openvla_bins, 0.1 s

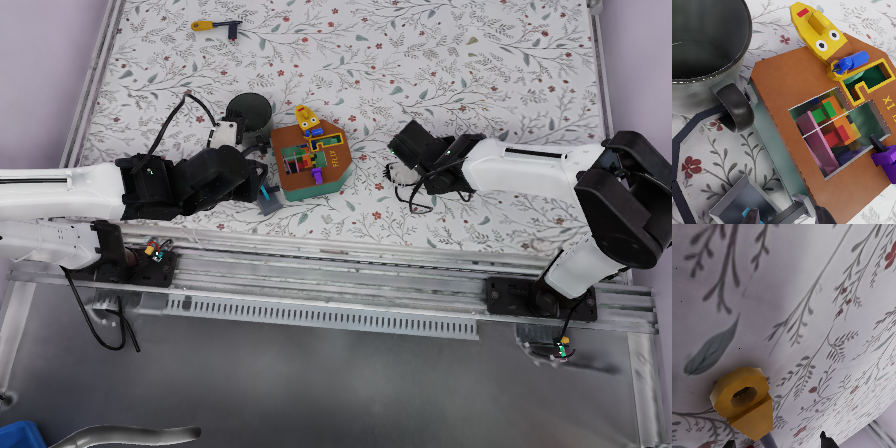R 213 -132 902, 23 -29 93, -22 -95 -25, 40. L -145 -100 813, 42 -32 85, 91 15 -39, 26. Camera 854, 1 -31 -95

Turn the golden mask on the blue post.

128 128 128 128 128 128 113 128 128 128 128 128 128 73
